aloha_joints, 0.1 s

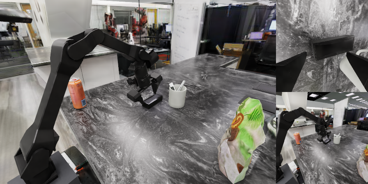R joints -1 123 98 -46 0 -82, 488 -13 55, 33 -1 -95, 93 -15 32, 86. Camera 10 -374 388, 66 60 -45, 66 -75 -4
[-0.022, 2.139, 1.704, -0.803, 0.007, -1.439, 1.00]

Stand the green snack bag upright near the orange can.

[-0.068, 2.122, 1.711, -0.798, 0.006, -1.388, 1.00]
